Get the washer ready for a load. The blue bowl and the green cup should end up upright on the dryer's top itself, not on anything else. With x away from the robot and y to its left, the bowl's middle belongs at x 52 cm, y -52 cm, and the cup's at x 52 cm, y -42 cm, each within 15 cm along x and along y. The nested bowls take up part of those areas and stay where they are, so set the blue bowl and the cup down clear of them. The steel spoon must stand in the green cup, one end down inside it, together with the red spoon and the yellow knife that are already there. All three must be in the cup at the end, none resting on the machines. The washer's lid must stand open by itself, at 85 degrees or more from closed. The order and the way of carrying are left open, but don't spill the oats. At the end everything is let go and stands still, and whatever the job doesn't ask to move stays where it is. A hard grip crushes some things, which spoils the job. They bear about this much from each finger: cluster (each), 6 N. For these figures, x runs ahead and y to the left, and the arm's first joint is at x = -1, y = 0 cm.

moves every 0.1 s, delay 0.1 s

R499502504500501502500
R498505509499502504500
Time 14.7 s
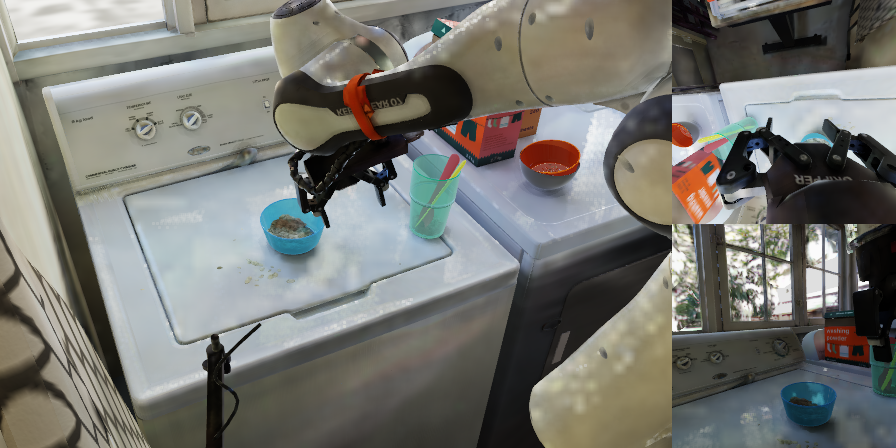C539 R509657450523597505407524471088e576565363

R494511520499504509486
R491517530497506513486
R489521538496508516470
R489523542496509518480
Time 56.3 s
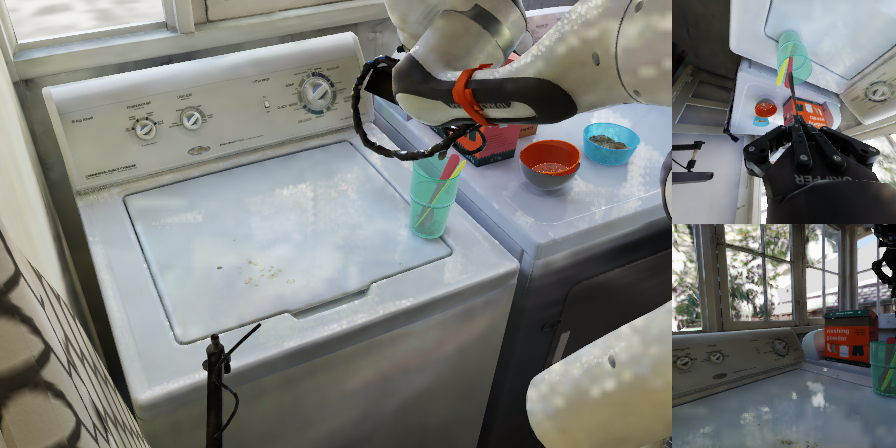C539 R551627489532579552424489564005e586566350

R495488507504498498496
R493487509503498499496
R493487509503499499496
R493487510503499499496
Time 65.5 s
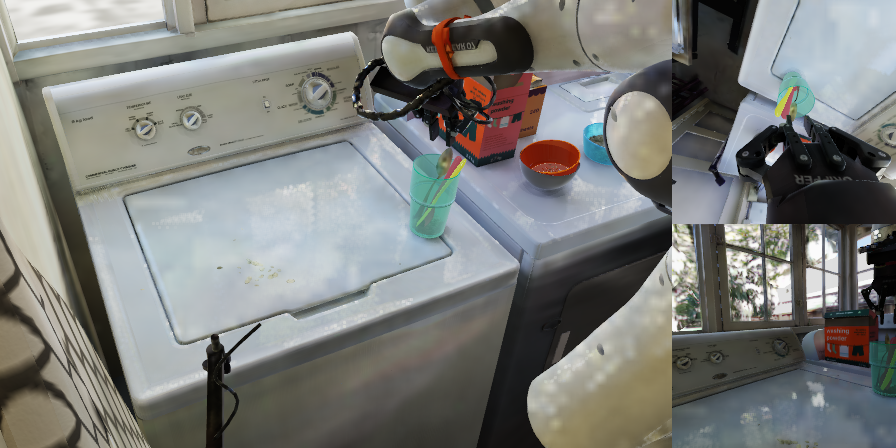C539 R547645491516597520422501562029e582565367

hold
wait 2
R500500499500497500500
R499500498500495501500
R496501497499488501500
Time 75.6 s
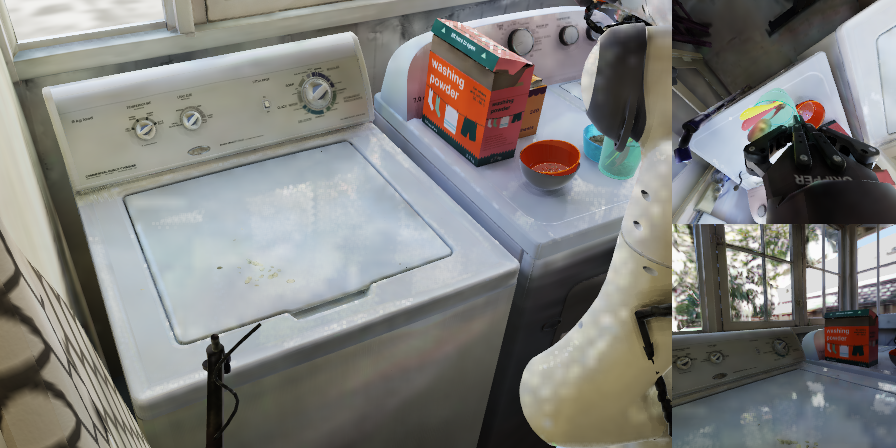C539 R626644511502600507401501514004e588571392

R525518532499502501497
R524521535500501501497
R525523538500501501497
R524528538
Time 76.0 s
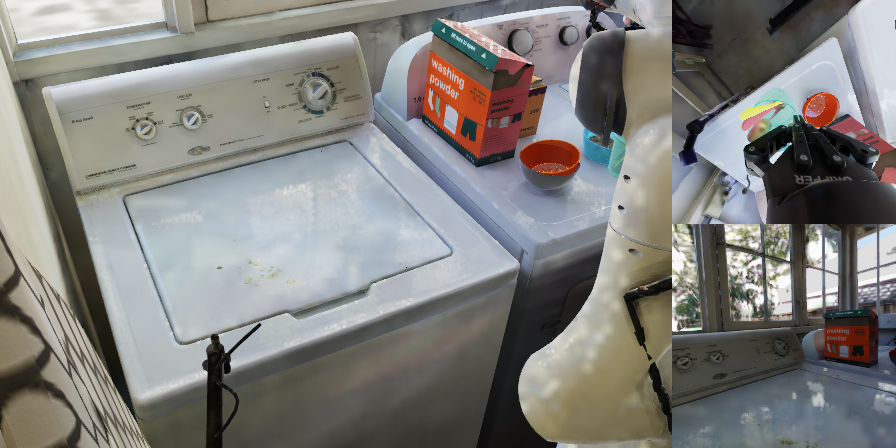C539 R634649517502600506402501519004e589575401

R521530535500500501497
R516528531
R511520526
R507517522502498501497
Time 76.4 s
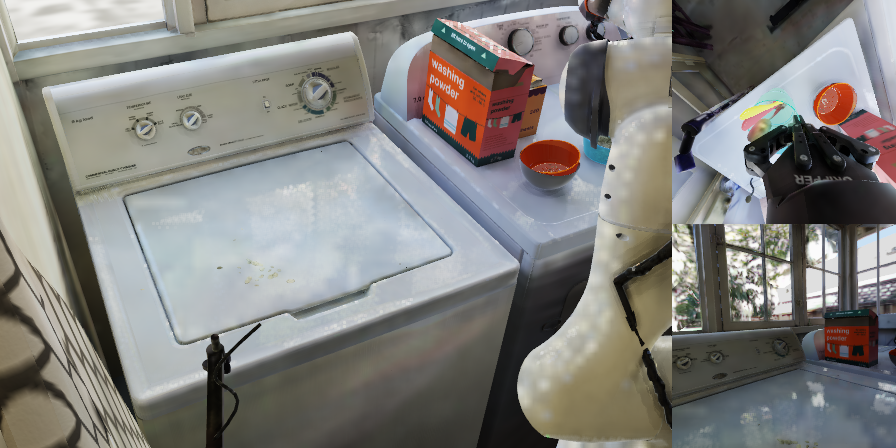C539 R640657523502600504402502521004e590581410

R504515518502498502497
R503514516503498502497
R503514515503497502497
R503511515504497501497
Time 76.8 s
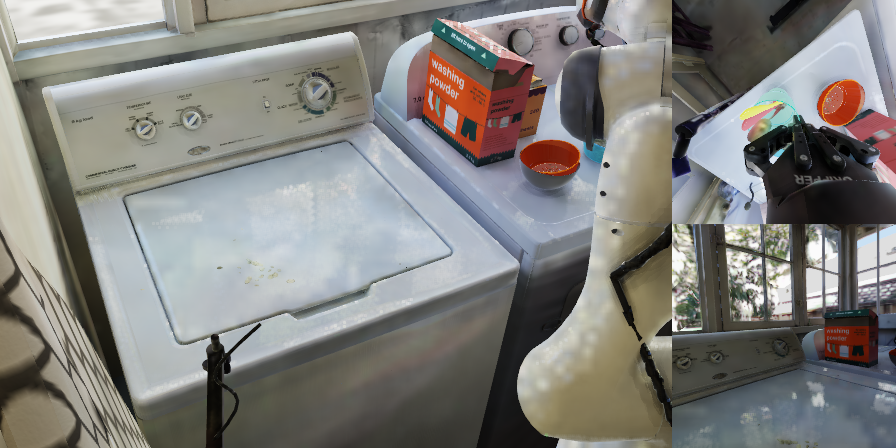C539 R641661525502600503402501522004e590583413

R503511515504497501497
R502512514504498501497
R502513513504498501497
R502512513504498501497
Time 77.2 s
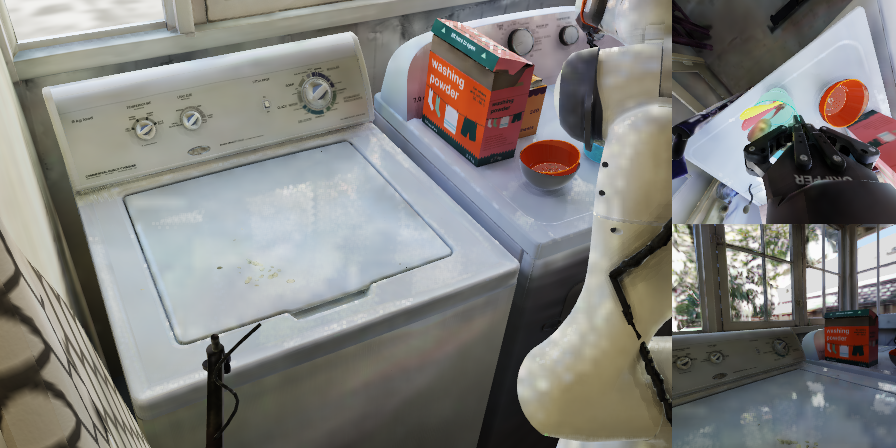C539 R641663526502600503402502521004e591584414

R501511512504498502497
R501509511504498502497
R501507511504498502497
R501506511504498501525
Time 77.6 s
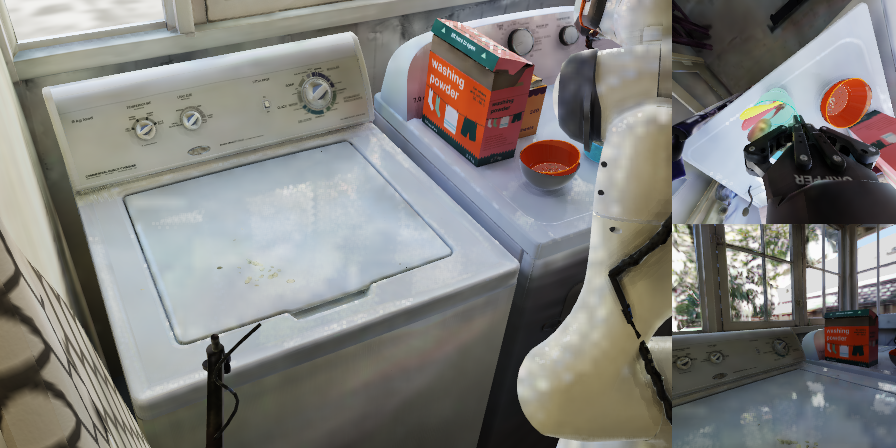C539 R641665526502600503402502521004e591585415

R501506511504498501525
R501506510504498501522
R500506508503498501512
R501506504
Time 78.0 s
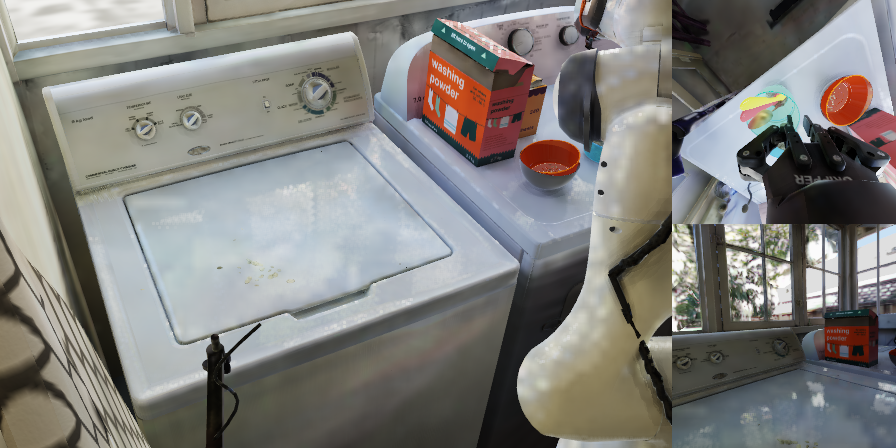C539 R641665528502600505402501520027e591585415

R500504502
hold
hold
hold
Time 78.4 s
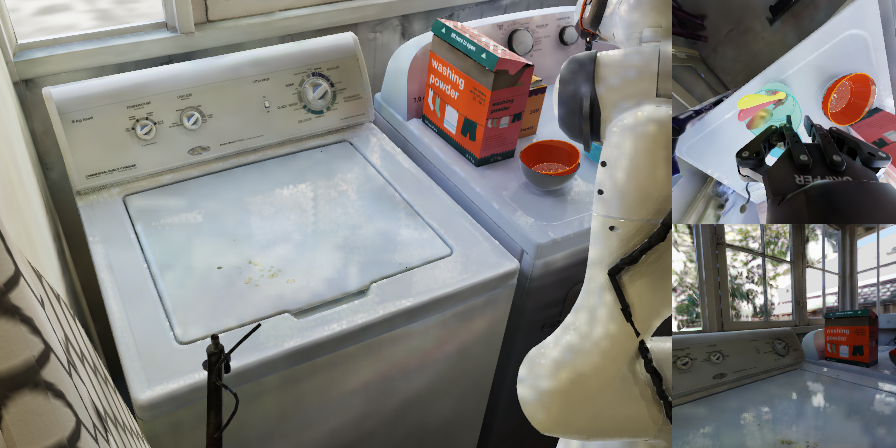C539 R641666529502600506402500519029e591585415

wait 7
R500494499
R499488499
R498475497
R497463496
R488455489499502502500
R480451482499504502500
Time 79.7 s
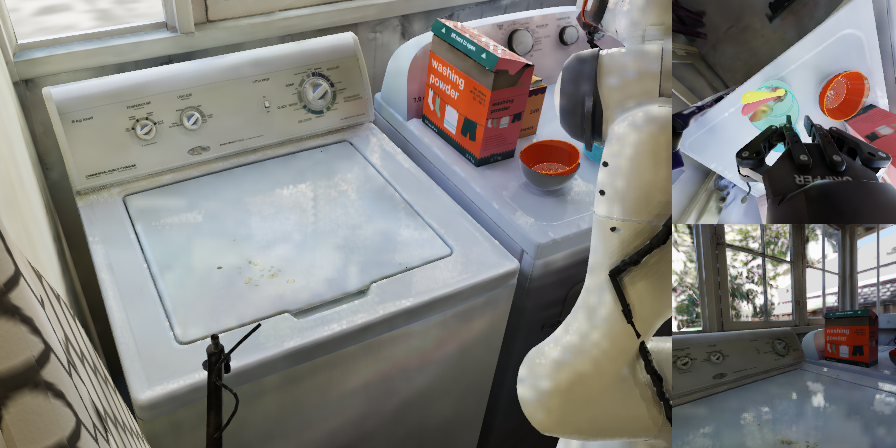C539 R641661530501600508402499519029e591584414

R470461476499506503500
R461473471499508503500
R457485467499508503500
R456494463499509503500
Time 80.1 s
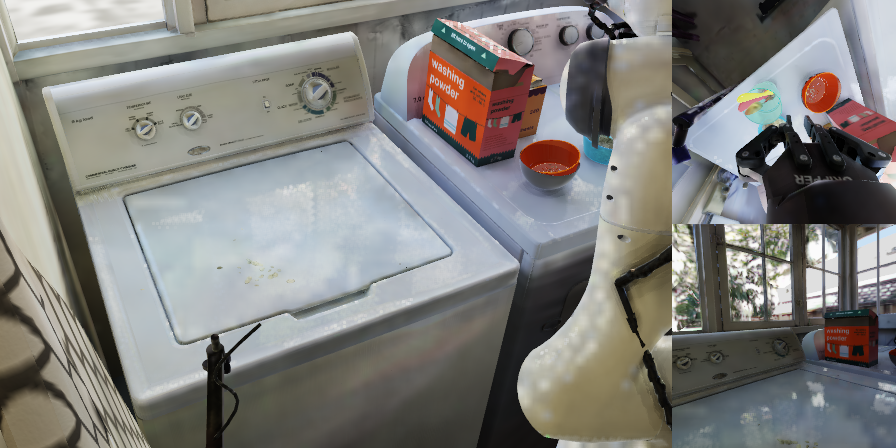C539 R633648527497599511403495523029e589579407

R456498463500509502500
R457500464501509502500
R467501469501508501500
R467503469501508501500
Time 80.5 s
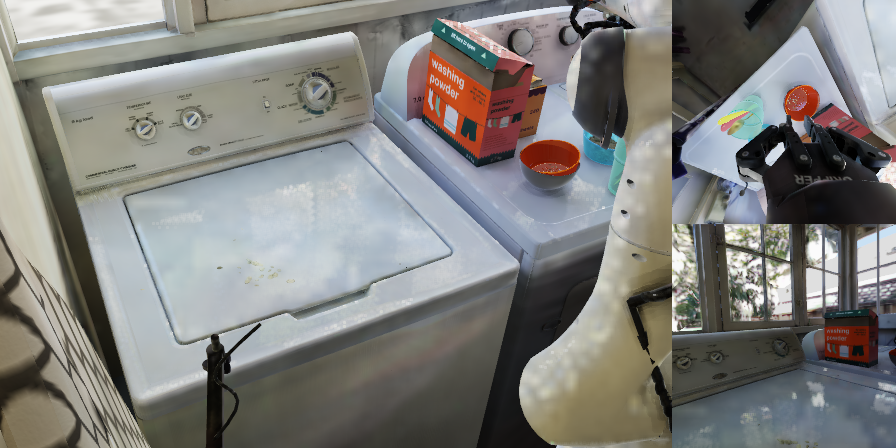C539 R619647520494599512405490530029e587573397

R466505469501508502500
R462507468502509502500
R470506473501507501500
R469507472502507501500
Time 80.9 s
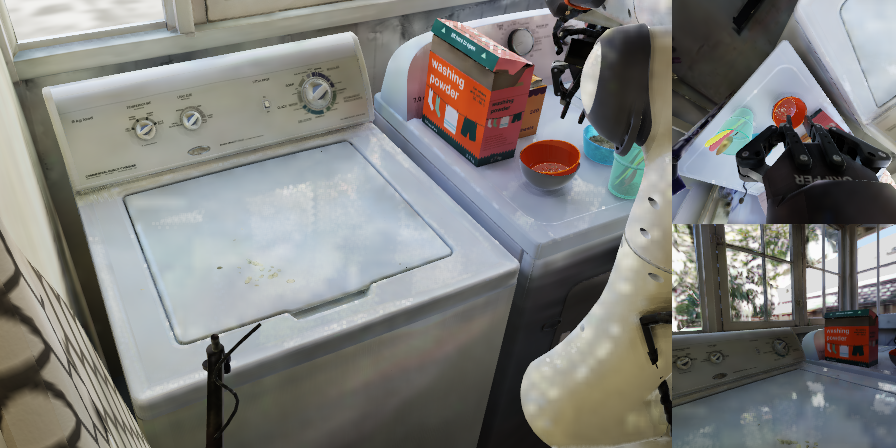C539 R608648513491599515408486536029e587569387

R468508471502508501500
R464510469502509502500
R471508473502508501500
R470509472502508501505
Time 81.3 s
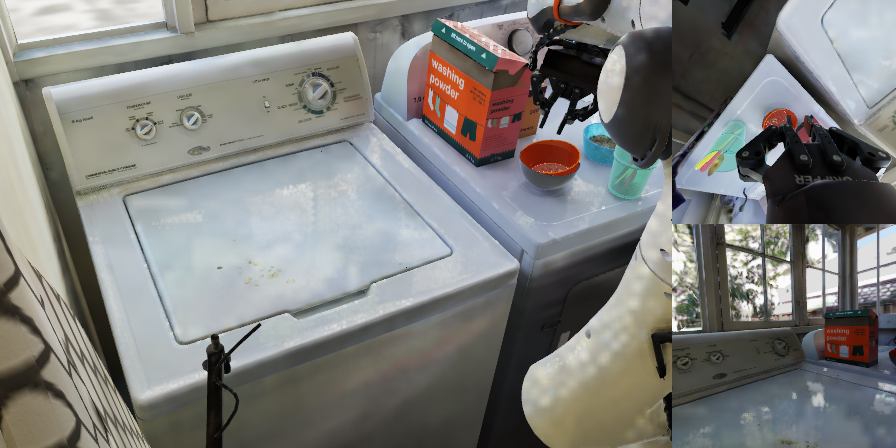C539 R597650508489598517411483541029e587567378

R469510472502508502505
R465512471502509502500
R472511475502507501500
R472511474502507501505
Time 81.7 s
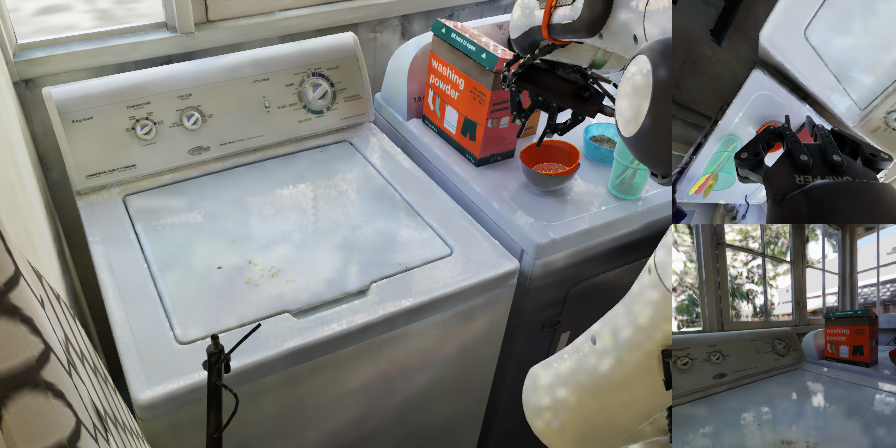C539 R587652502487597520414478546034e588565370

R470511474502508502505
R467512472502509502500
R473510476502508501500
R472510475502508501500
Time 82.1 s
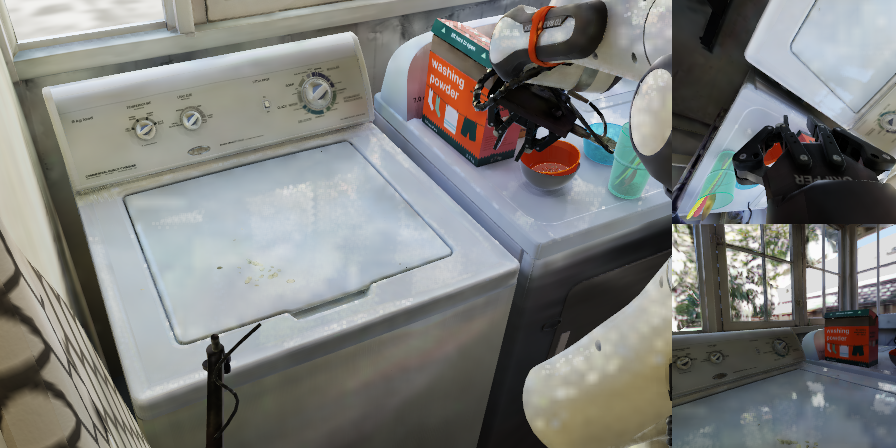C539 R576656496485596523418475551039e588565364

R470511475502508502500
R466512473502509502500
R473510477502507502500
R472510476502507502509
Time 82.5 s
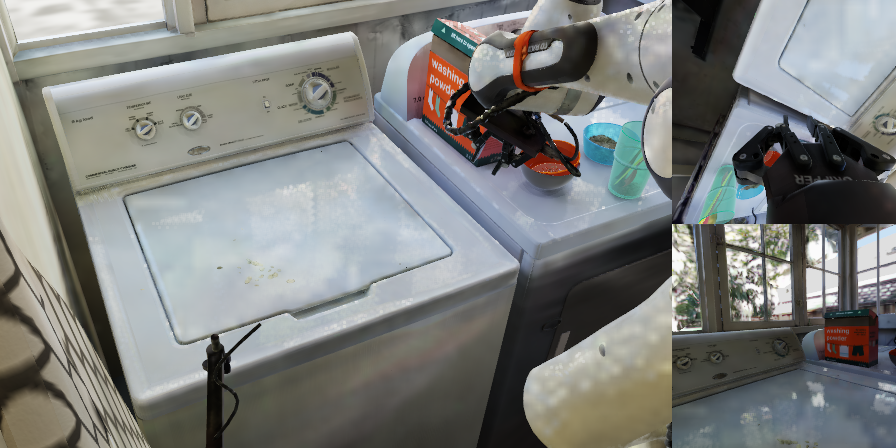C539 R566659490484595526422471556039e589565358

R471510476503508502509
R466511474503509503506
R471509477502507502500
R471509477502507503505
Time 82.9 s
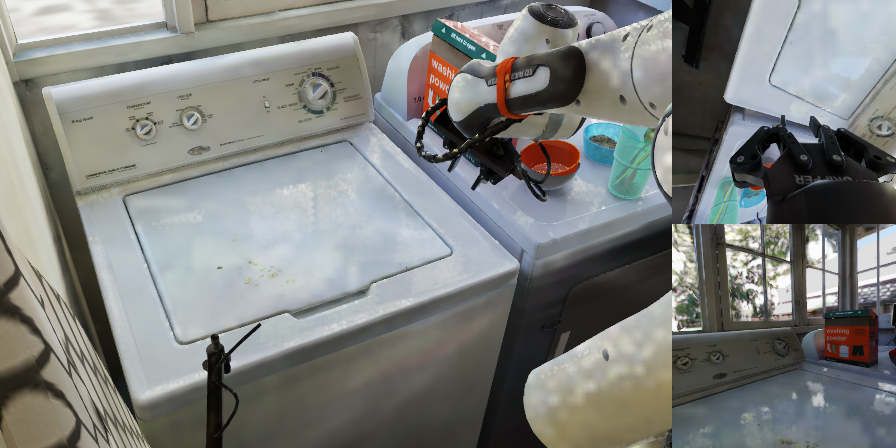C539 R555662484483594530427468560048e588565354

R470509477502508503505
R465511475502509504500
R471509478502508503500
R470510478502508503505
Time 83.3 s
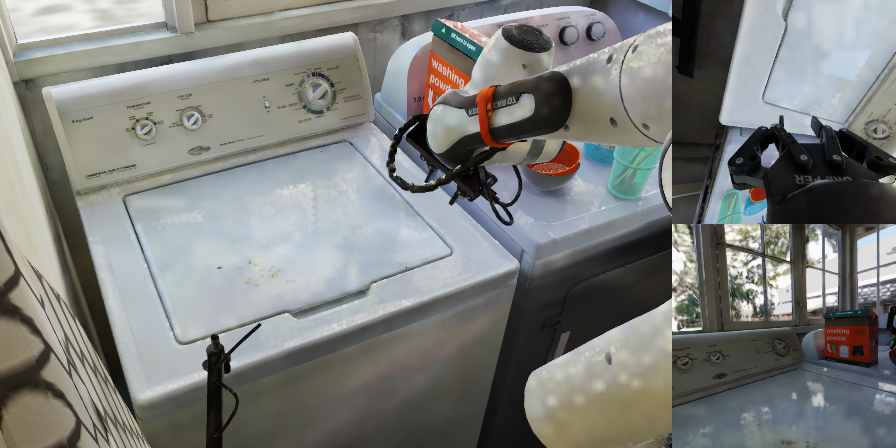C539 R545665479482593533431464563053e588566350

R469510478502508504505
R465511476502509504500
R471509479502507504500
R470510479502507504500
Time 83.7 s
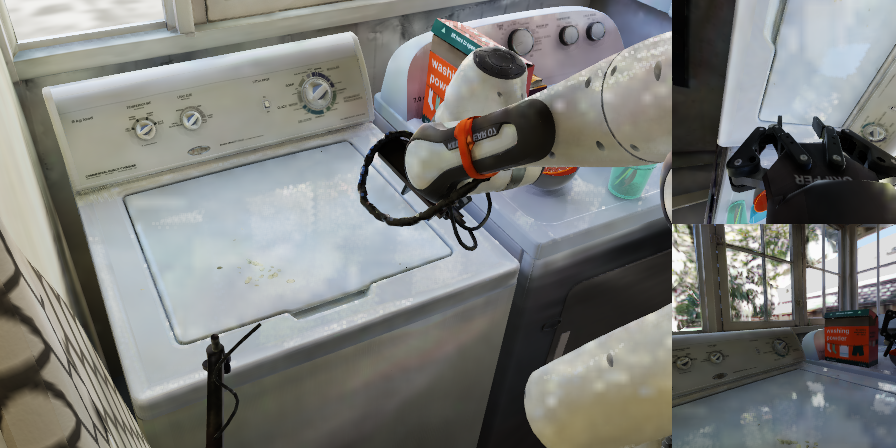C539 R535668473482591537437460566058e586566348

R469510479502508504500
R464512477502509504500
R471510480501508504500
R472510481502508503505
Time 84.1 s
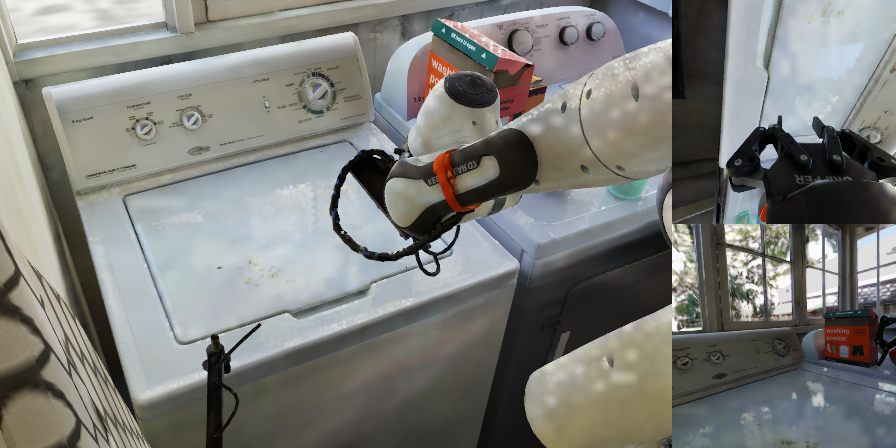C539 R524671467481589540442456569058e584566346

R472511483502509503505
R467512482503509504500
R474511486502507503500
R473512486502507503500
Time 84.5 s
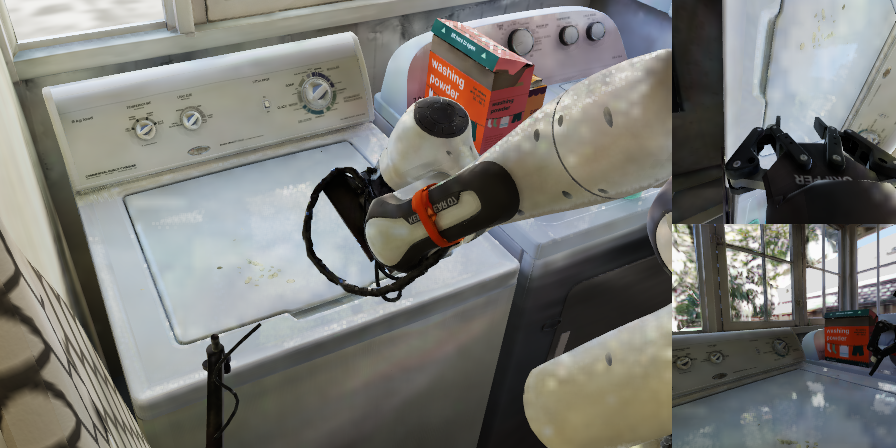C539 R514674460480588544448452571063e580567344

R470513486502508503500
R465514484502509503500
R470512488501508503500
R471514488501507503500
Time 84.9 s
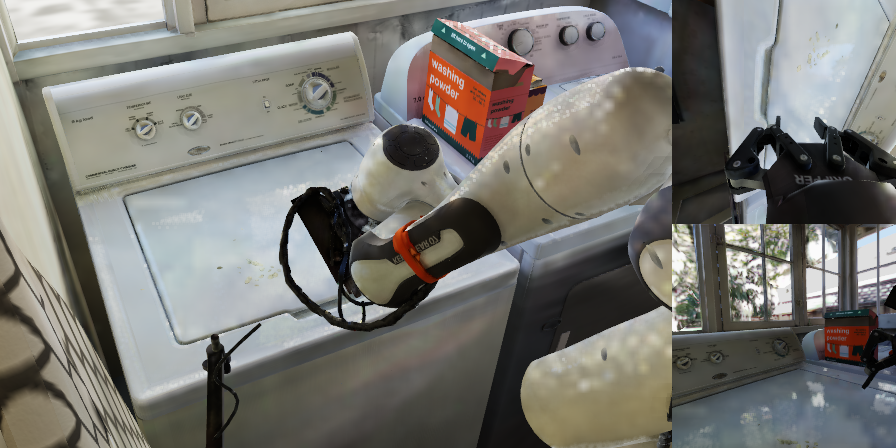C539 R504678454480586547454449573063e575567343

R472514490501507503500
R472514491501507503500
R477510494501505503500
R482510497500504503500
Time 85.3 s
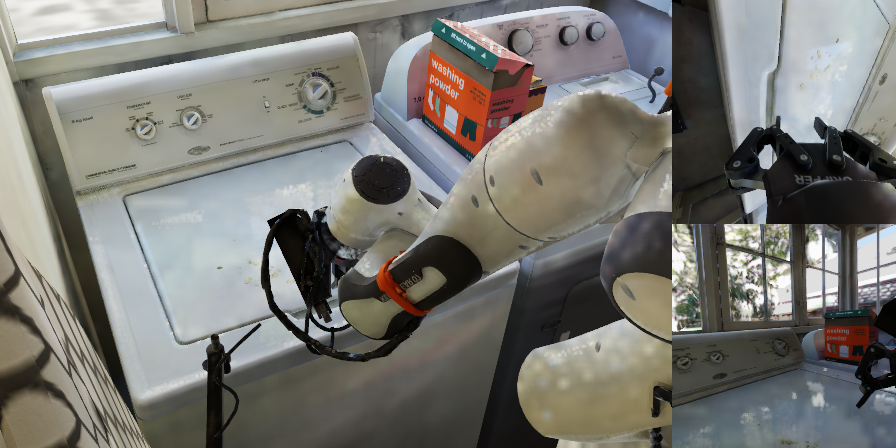C539 R497682449482585550459447574063e568569341

R486510498500503503500
R488511499500503502500
R488511499500502502500
R491509499
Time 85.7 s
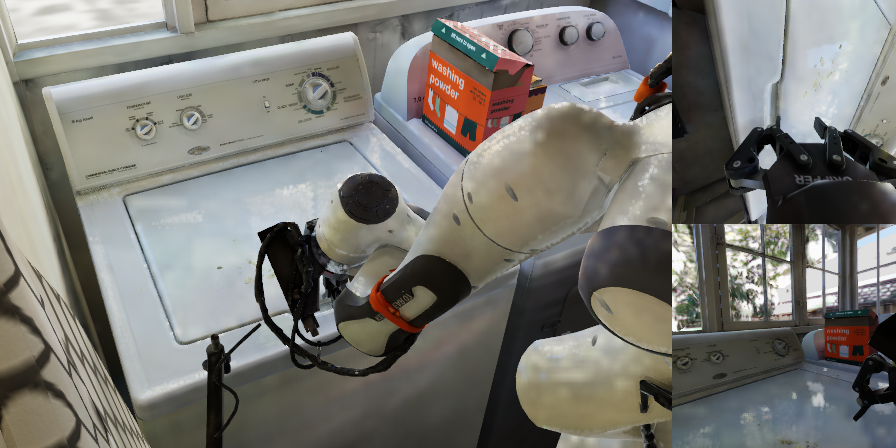C539 R495686447482584551462446575063e564570341

R493508499
R495508500
R496508499
R497507499
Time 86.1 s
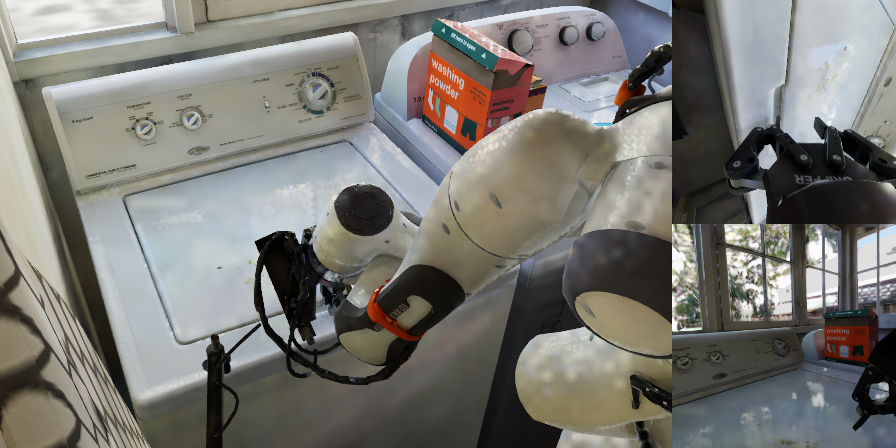C539 R494689446482584552462446575063e562570342

R496505499
R496503500
R495501501
R495501501
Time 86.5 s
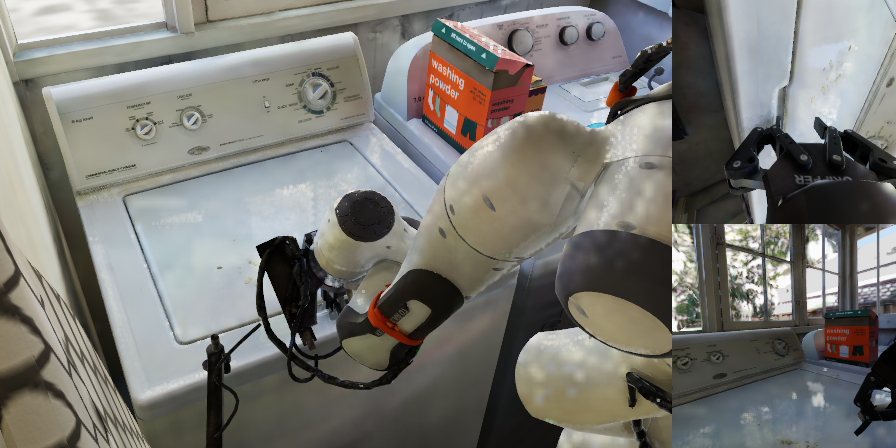C539 R494690446482584552462445575063e560570342

R496501501
R496501500
R496500500
R496500500
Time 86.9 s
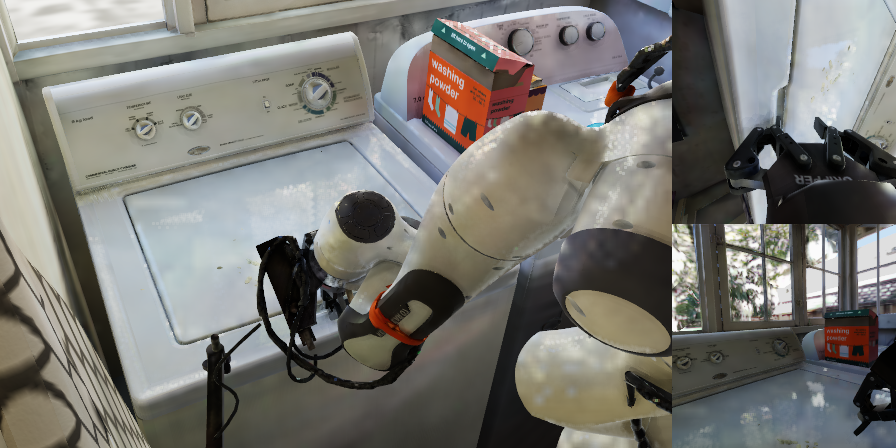C539 R494690446482583552463445575063e560570342

R497500500
R497500500
hold
hold
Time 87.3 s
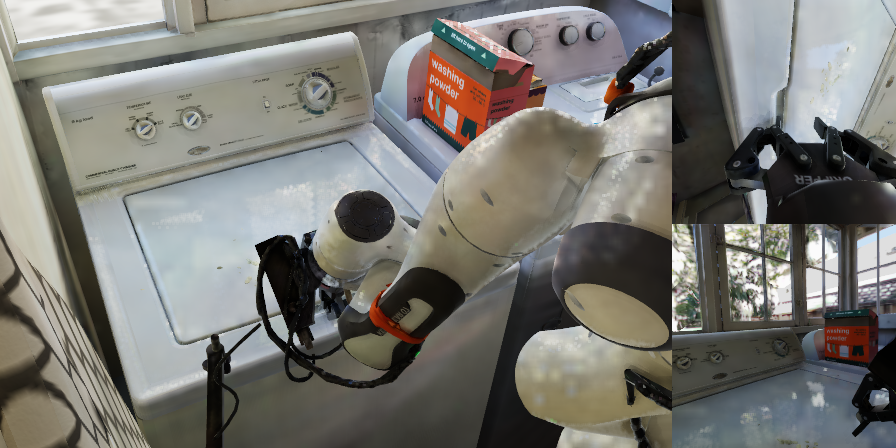C539 R493691446481584552464445575063e560570343

hold
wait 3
R500500501
R500501502
R499503504
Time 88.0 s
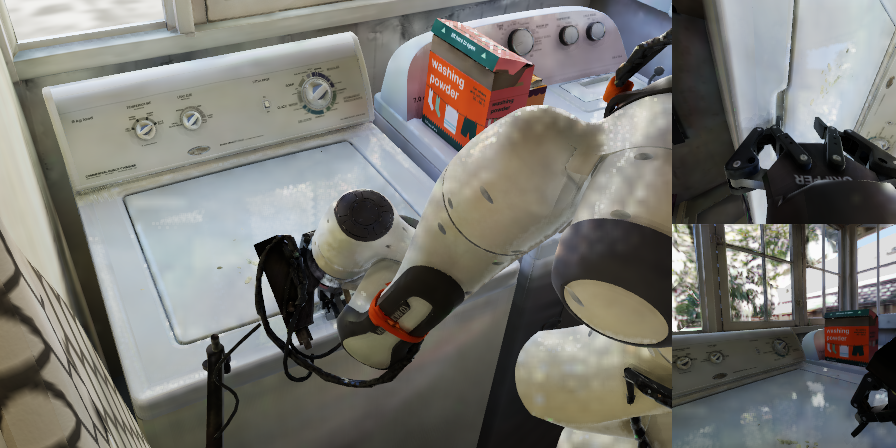C539 R493691446481584551463445575063e560570344

R499505505
R498506505
R497506505
R496506504
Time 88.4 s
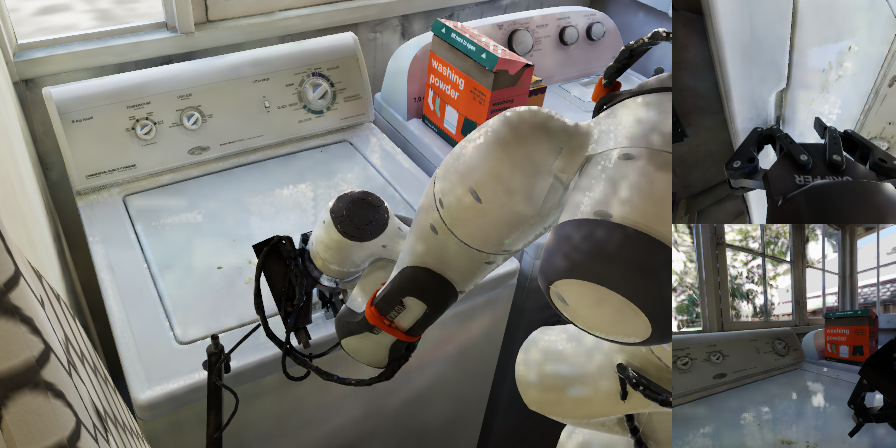C539 R493692447482584552463446575063e558571345

R496506504
R496505503
R496504503
R496503503
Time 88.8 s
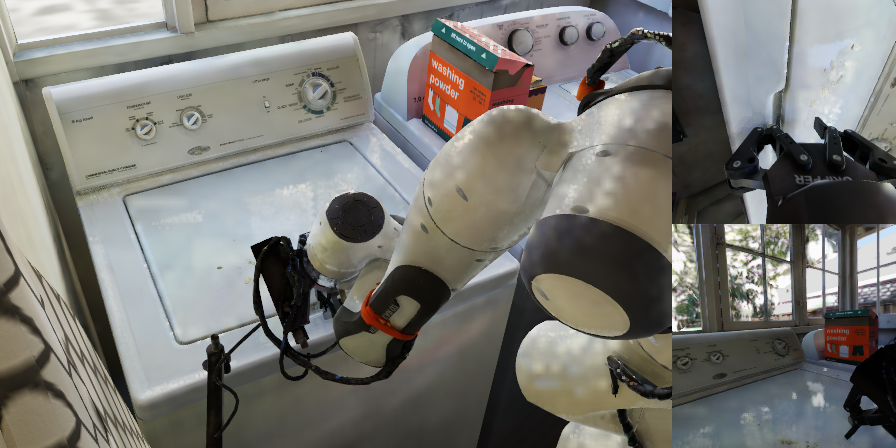C539 R492693449482584552463446575063e556571347

R497503502
R497503502
R497503502
R498503501
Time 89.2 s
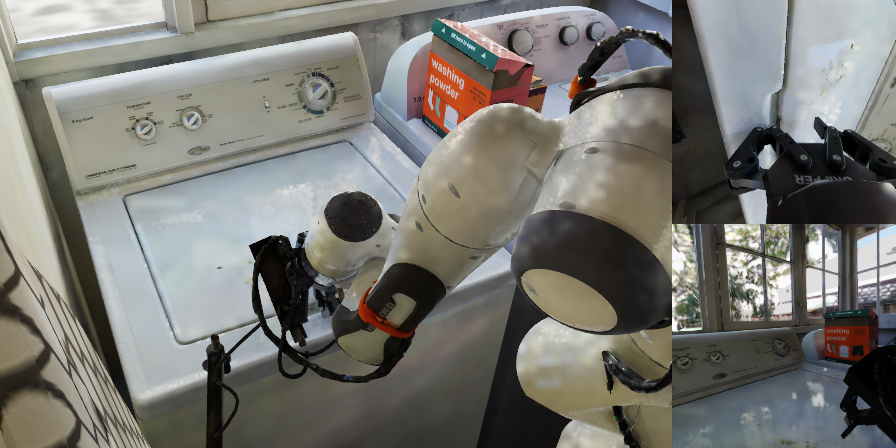C539 R491694450482584552463445575063e555571348

R500500500500500500500
hold
R500499499
R501498499
R501498498
R501498498
R499493503501500501500
R497488507503500502500
R494482512505500503500
R491475518506500504500
R487466524509499505500
R483457530511499506500
R484449530512499506500
R484440530513499507500
R484430528513499507500
R484434528512499506500
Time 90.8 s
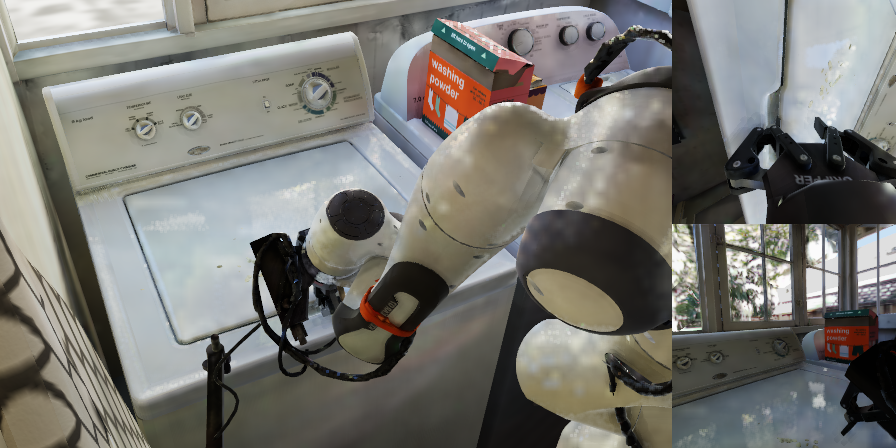C539 R491692450481583552464445575064e556571347

R485429526512499506500
R485435526512499506500
R486427525512499506500
R486433525512499506500
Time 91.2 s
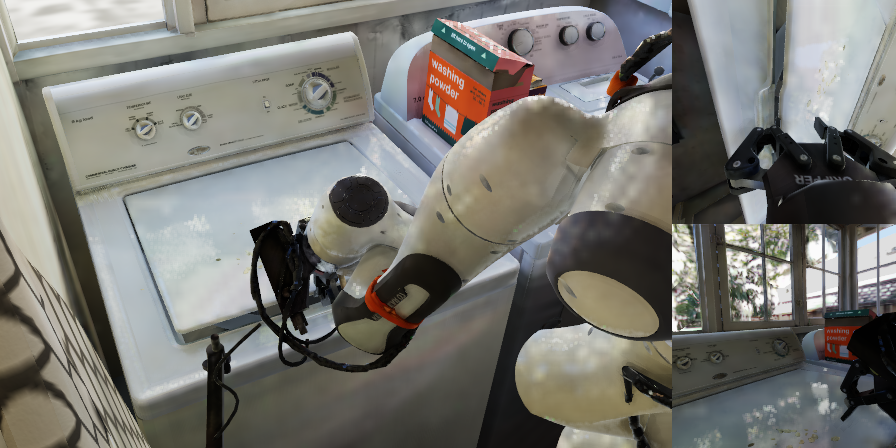C539 R491686450480583553464444574064e561570344

R487424523511499506500
R487431523511499506500
R487423524510498508500
R487431523509498508500
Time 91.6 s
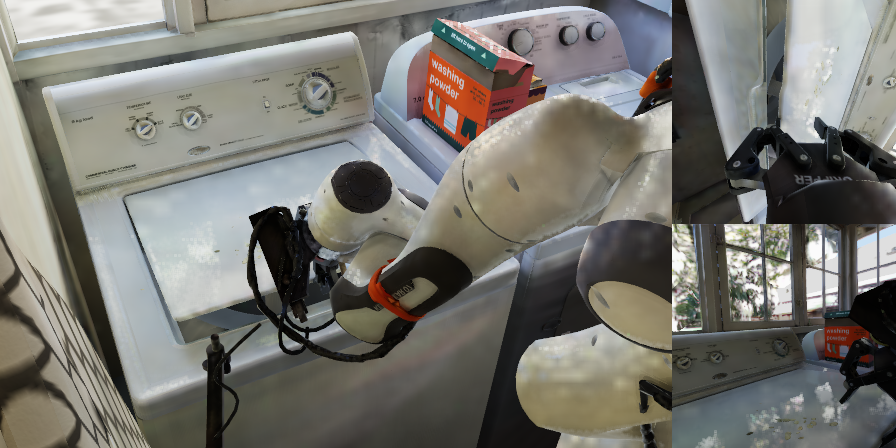C539 R491679451479581554464442573063e565569341

R487424524508496510500
R487433523507497509500
R486428526505494511500
R485424529502492513500
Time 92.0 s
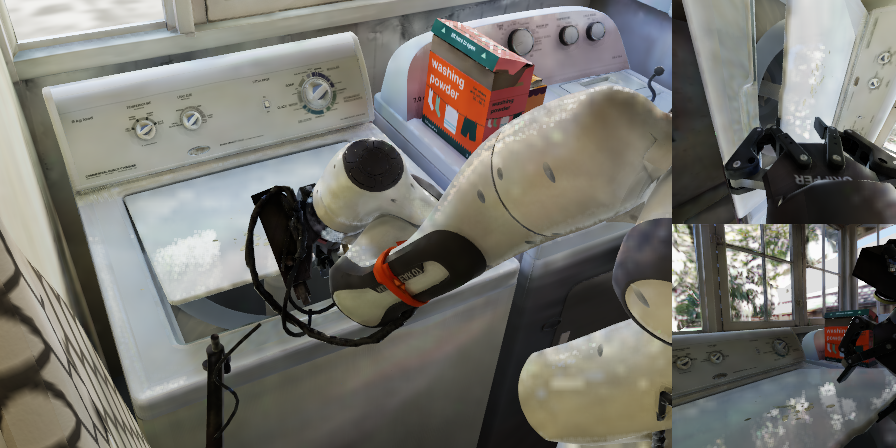C539 R490671452475580554465440572063e572569340

R485432528502493512500
R485430531502493512500
R485429533501493512500
R487438531502495511500
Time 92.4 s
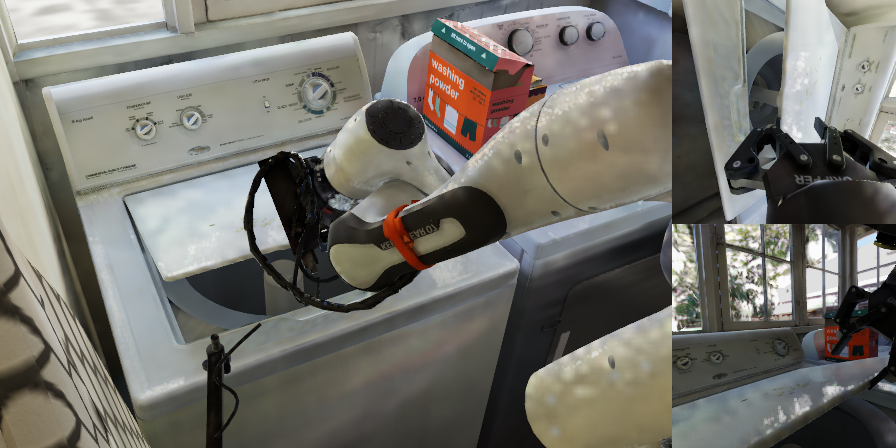C539 R489660454466580550464440572064e580567342

R486434535502495512500
R486432537502494512500
R484427542502493514500
R486438538502495512500
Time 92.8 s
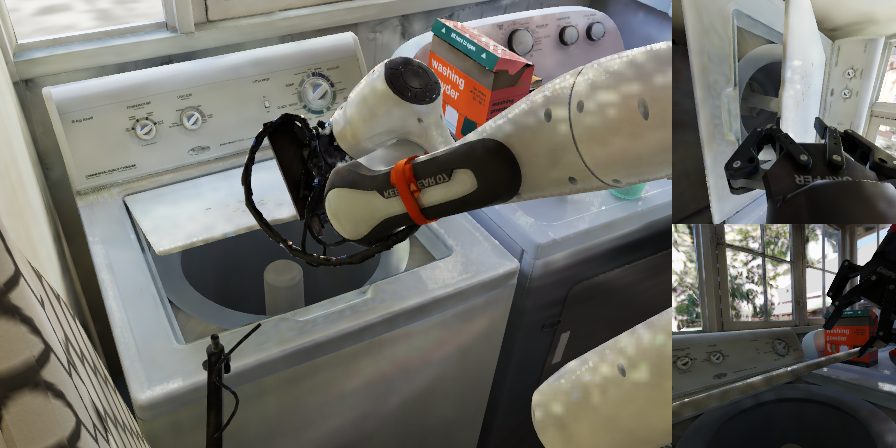C539 R487649457459579546465440572064e586566345

R487439540502495512500
R486443541501494511500
R485441545501493512500
R483440549502494510500
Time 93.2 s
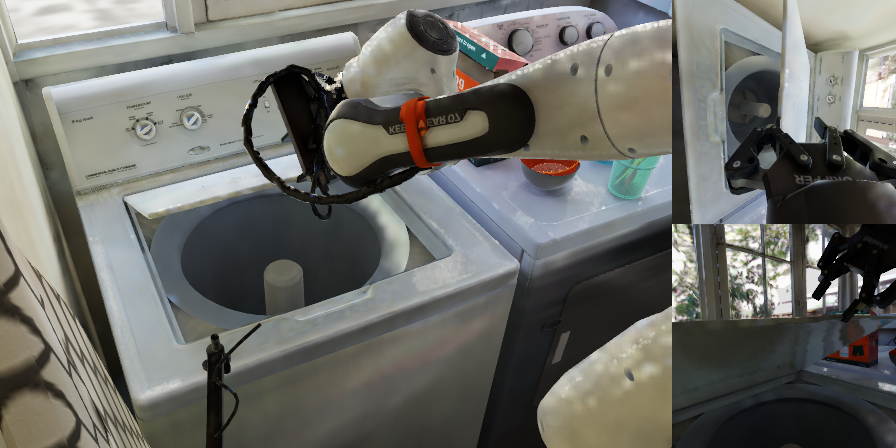C539 R484636463450576542466438571063e589566349

R482441553503496509500
R481444555504498506500
R481447557505500504500
R479451559506500504500
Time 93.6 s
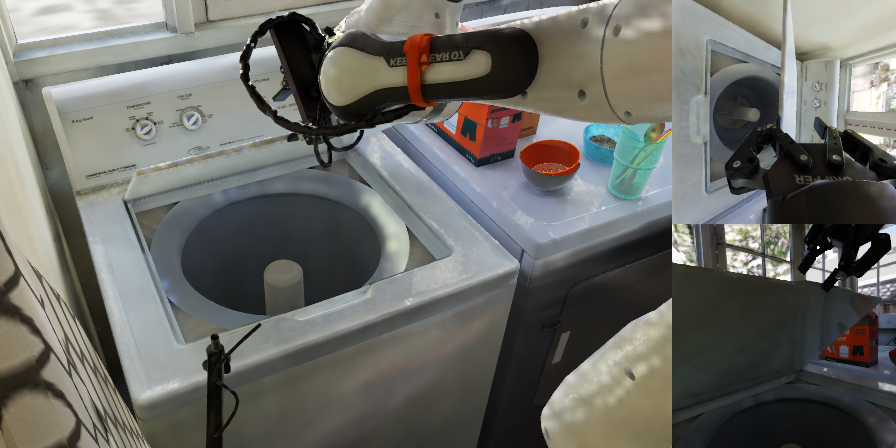C539 R480623471444573540467437570063e589565354

R478455560507500503500
R477459561507500502500
R477464562506499502500
R476468563506499502500
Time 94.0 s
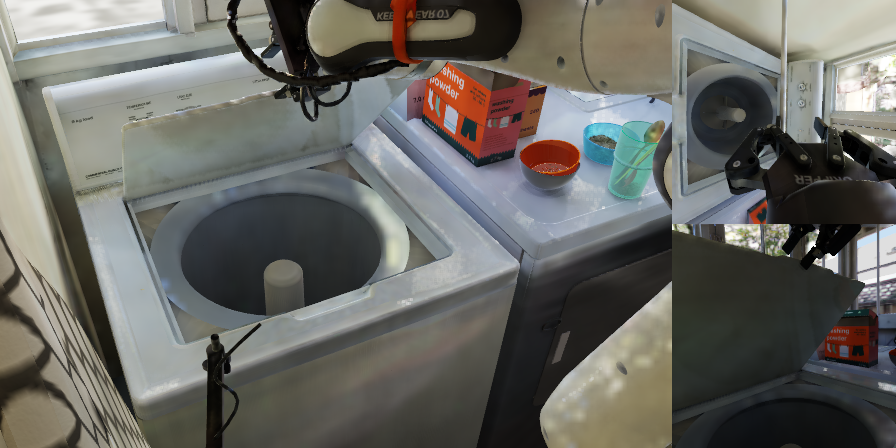C539 R476610481442570543469433567063e584565360

R476471564506499502500
R475475564507499502500
R475479564508499502500
R475483564508500501500
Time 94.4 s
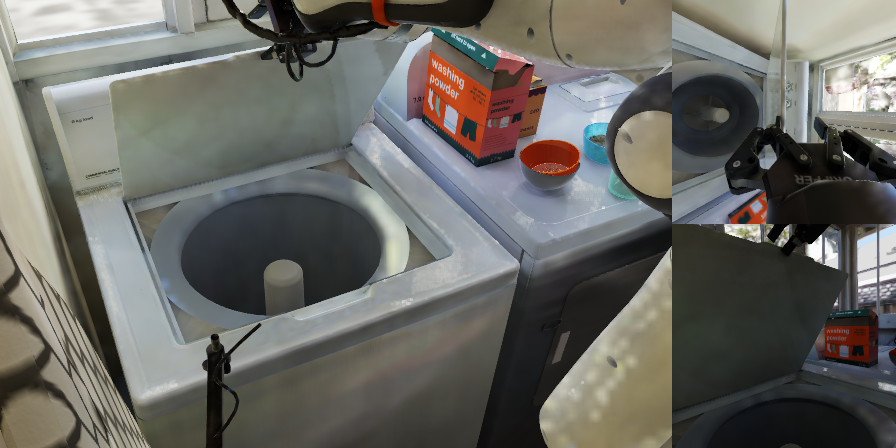C539 R470600492440566546470429564063e578565368

R474484564508501501500
R479488552507501501500
R478487552508501501500
R477486552508502501500
